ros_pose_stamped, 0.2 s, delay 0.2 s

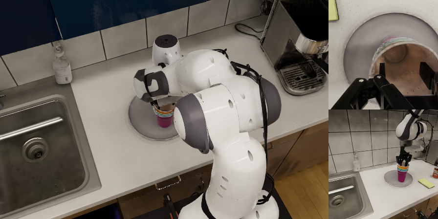R 515 -26 274, -1 0 -100, 0 100 0, 53. Camera -188 245 1427, 50 -19 -85, -35 -94 0
pose: {position: {x: 0.5147, y: -0.0265, z: 0.2744}, orientation: {x: 0.001, y: -1.000, z: -0.002, w: 0.005}}
gripper: {position: 0.0531}

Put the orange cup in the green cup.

pose: {position: {x: 0.5246, y: -0.0276, z: 0.2681}, orientation: {x: 0.000, y: -1.000, z: -0.001, w: 0.000}}
gripper: {position: 0.0435}
